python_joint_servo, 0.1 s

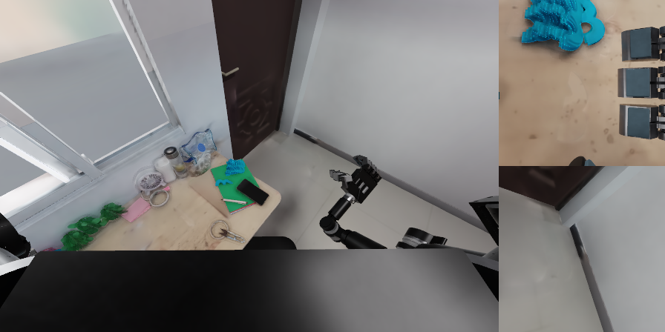R joints 106 -69 -126 -35 95 -93 -14, 533 -470 96, 64 19 -75, -21 98 6, 114, tips -112 -40 144, -162 -174 130, -136 -195 131, -109 -214 123. L joints -56 -45 11 119 108 -87 105, 22 302 111, -16 29 -94, 99 -1 -17, 41, tips -110 66 131, -107 110 131, -83 130 131, -61 150 124. Torso joints 12. Base. Camera 43 -1 819, 59 0 -81, 0 -100 -1
right.servo_j([1.843, -1.204, -2.191, -0.605, 1.653, -1.619, -0.250])
right.gripper.move(0.114)
right.move_thumb(-0.112, -0.040, 0.144)
right.move_index(-0.162, -0.174, 0.130)
right.move_middle(-0.136, -0.195, 0.131)
right.move_ring(-0.109, -0.214, 0.123)
left.servo_j([-0.974, -0.780, 0.199, 2.080, 1.880, -1.524, 1.826])
left.gripper.move(0.041)
left.move_thumb(-0.110, 0.066, 0.131)
left.move_index(-0.107, 0.110, 0.131)
left.move_middle(-0.083, 0.130, 0.131)
left.move_ring(-0.061, 0.150, 0.124)
torso.move(0.012)
base.move(0.000, 0.000, 0.000)

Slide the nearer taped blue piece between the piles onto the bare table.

left.servo_j([-0.854, -0.730, 0.271, 2.046, 2.054, -1.665, 1.797])
left.gripper.move(0.040)
left.move_thumb(-0.111, 0.066, 0.130)
left.move_index(-0.107, 0.111, 0.131)
